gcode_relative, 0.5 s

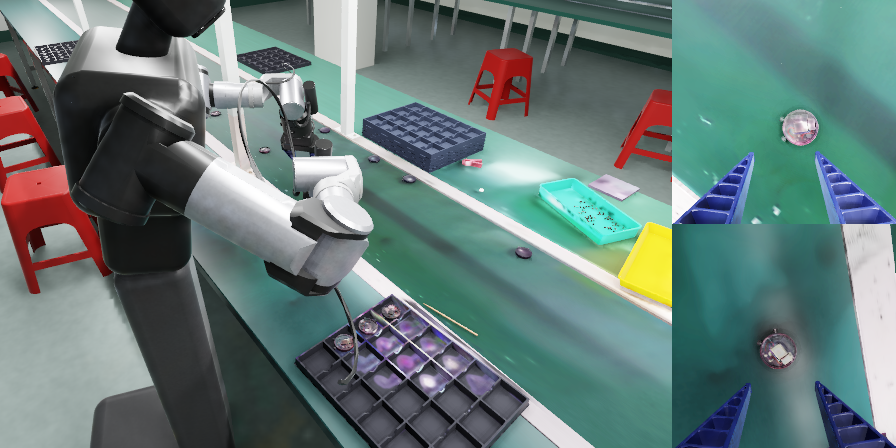R 291 -36 63, -2 21 -98, 99 13 1, 57. L 381 493 53, 20 36 -91, 87 -50 0, 57. Camera 82 -803 788, 24 76 -60, 95 -30 0

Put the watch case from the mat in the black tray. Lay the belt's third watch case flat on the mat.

T1 G91 G1 X-3.4 Y11.2 Z-5.6 A-0.1 B0.1 C4.5 S58.3
T2 G91 G1 X14.0 Y7.1 Z-3.7 A0.0 B0.0 C0.0 S57.9
